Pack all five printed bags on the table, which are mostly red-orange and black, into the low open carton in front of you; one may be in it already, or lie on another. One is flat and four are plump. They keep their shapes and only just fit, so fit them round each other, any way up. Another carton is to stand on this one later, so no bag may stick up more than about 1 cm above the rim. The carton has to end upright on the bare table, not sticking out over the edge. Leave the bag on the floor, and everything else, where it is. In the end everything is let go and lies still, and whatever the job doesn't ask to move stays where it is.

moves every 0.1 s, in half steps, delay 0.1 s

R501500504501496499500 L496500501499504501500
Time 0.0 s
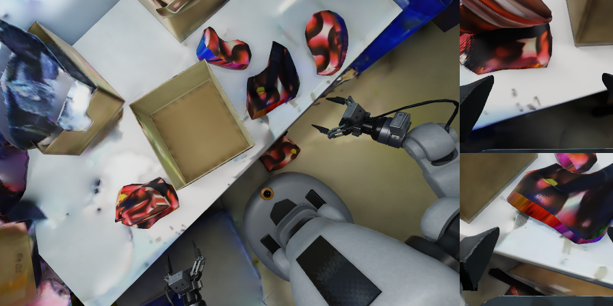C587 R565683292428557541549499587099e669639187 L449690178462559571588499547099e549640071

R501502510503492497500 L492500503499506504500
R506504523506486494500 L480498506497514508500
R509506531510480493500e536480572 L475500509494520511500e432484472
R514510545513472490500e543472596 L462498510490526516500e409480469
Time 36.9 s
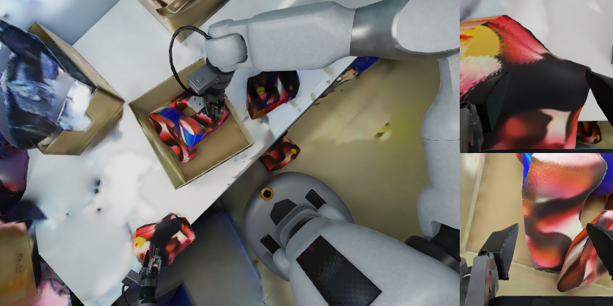C587 R472685291472592471432502573066e572575298 L420706171482571568559452565073e493615064

R514454520500508500500 L518502450516482487500
R527462530499514499500 L522496449524480484500e554486483
R537470548501520499500 L528508432525478480495e551478486
R543484551501522499500 L528512432523478480495
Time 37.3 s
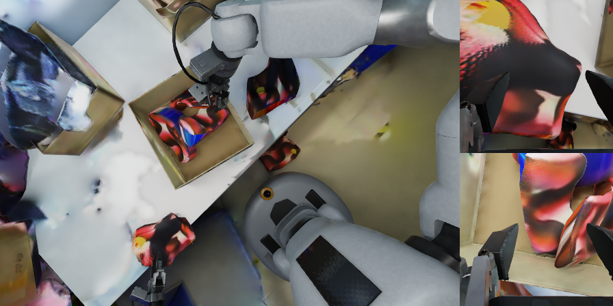C587 R476675297470592474437502578066e579570299 L425705162479561576545437563073e504614060

R544496552501524499505 L524516436524480479494
R543500554501526501505 L524520442527482479500
R541504555501528501509 L517528446527484479500e503502500
R543510554500530500507 L517532452528484477500e489508503
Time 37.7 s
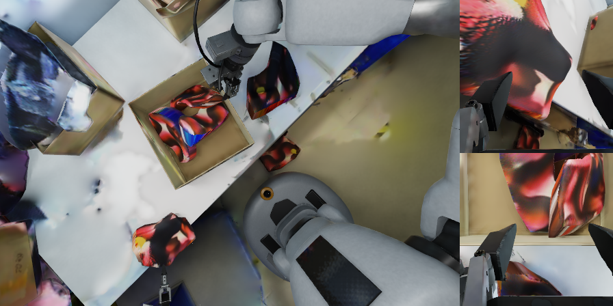C587 R484674308466592481452501588071e589569300 L430706152477548585527420553067e511614059

R540514554500532500511 L511538458528486480500
R540520554501534501508e535492498 L510542462530488482500
R537526551501534501511e528490497 L504544470531490483500
R540532551501534499508 L500548475531492483500e465564524
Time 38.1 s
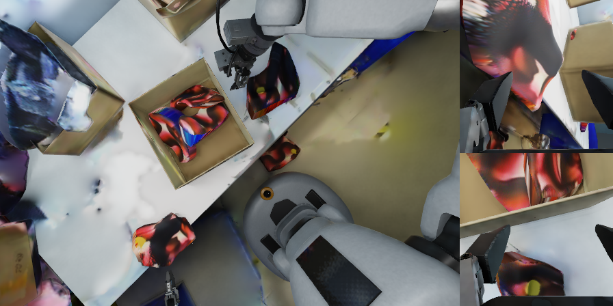C587 R491677319461592490474500597082e598570301 L434712146476531592511407534067e509620061

R540536551500536500510 L496546482528494486500e462566530
R536540547500536500507 L494544483525496489500
R533544541500536500508e506500500 L493536487520496491500
R530546538500536500505e494494497 L494532489513496493500
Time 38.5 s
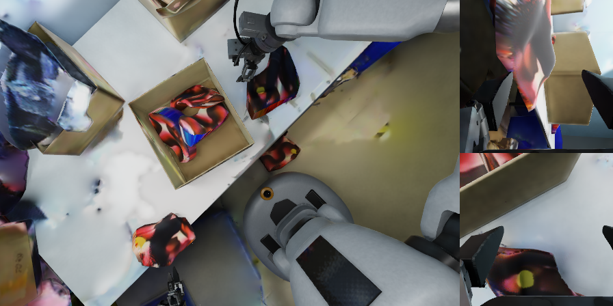C587 R498684329459591501501500600093e603573302 L434719144475512596501401513067e503634066

R536550544500534497500 L494518492507498496500e482522516
R533552541500534497500 L499514493506498497500e479508510
R521534524500522497500 L500508494
R517528517499518499500e479492499 L500506497
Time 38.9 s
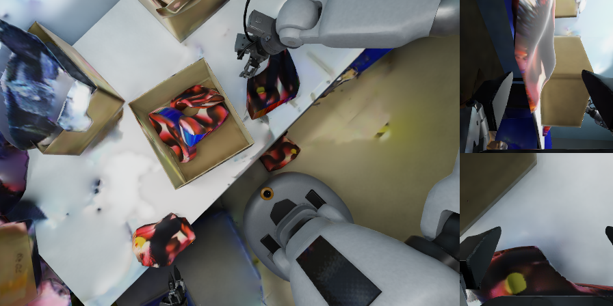C587 R504693337462592510524499597096e603574302 L433722143473507596498400507067e501639069

R511526523500520500500e472486497 L497500497
R523532528501518496500
R516526521500516497500 Le484488499
R513524516500514497500 Le482488499
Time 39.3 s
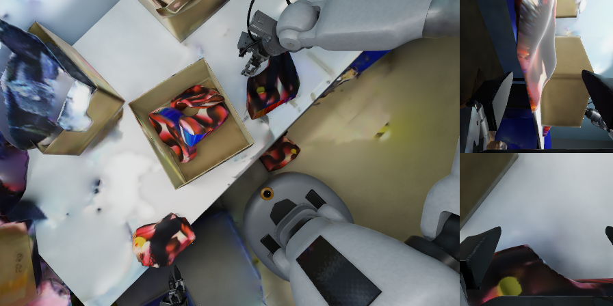C587 R507698341464592514537500593096e599573302 L433722143473507596498400507067e500640070

R507518510499512499500e477494497
R503514508500508500500e473488496
R506508511501504499500
R507508510501506499500
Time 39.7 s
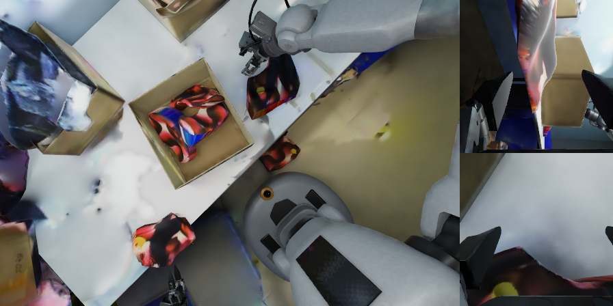C587 R508702343465592516543500590096e596573302 L433722143473507596498400507067e499639070

R506508508501506499500
R504512504499506499500e482494499
R501508504e479490496 Le486490500
R503504506 Le486490500
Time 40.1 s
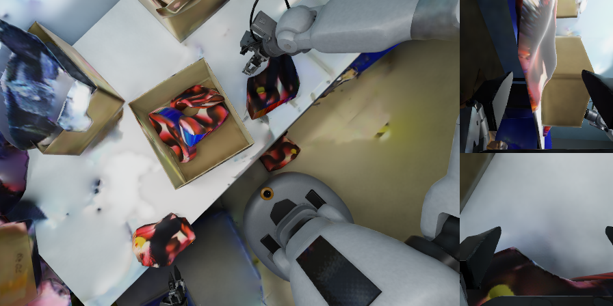C587 R509704345467593517547500588096e595573302 L433722143473507596498400507067e498638070

R503502506501502499500
hold
hold
hold
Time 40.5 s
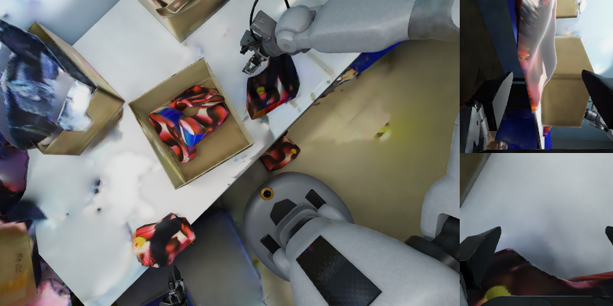C587 R510704345467593518548500588096e593572302 L433722143473507596498400507067e497637070

hold
hold
hold
hold
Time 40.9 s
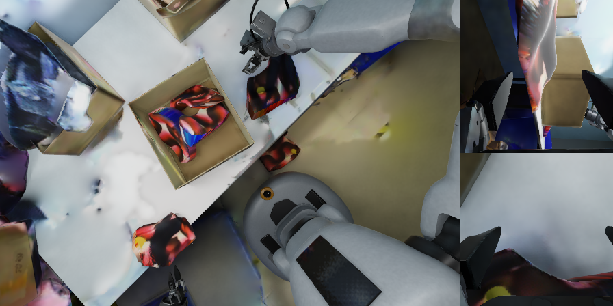C587 R510704345467593518548500588096e593573302 L433722143473507596498400507067e497637070

R501508499
R501514499
R501530499
R501540499
R506554497
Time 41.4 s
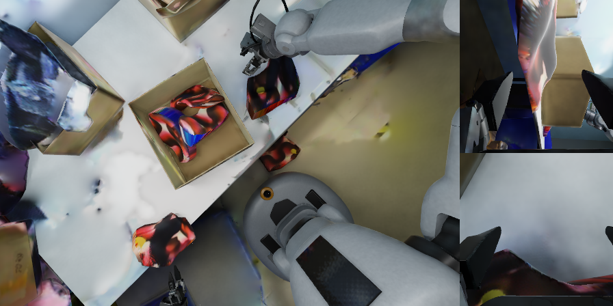C587 R510708345468593518548500588096e592575302 L433722143473507596498400507067e496637070

R504560499
R513554493
R518544487
R531526483501502501500
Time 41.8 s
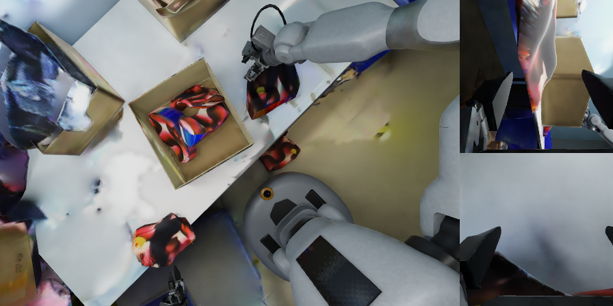C587 R512719344468593518548500588096e590581303 L433722143473507596498400507067e496637070

R547518479500506500500
R556508472497508500500
R558500470499510501500
R566500467500512500500
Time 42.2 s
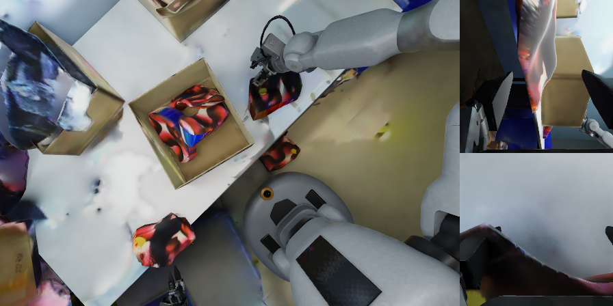C587 R521722341468593520552499585096e596581304 L433722143473507596498400507067e496637070

R568502463499512499500
R565500460497514500500
R565498460499514501500
R561500459499512501500
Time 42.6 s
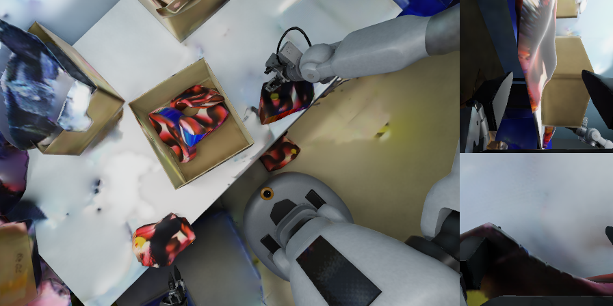C587 R534722335471593523560499580096e607579303 L433722143473507596498400507067e496637070

R558500459499512501500e566504490
R544500467499510501500e557506491
R532500473499506501500
R514496486
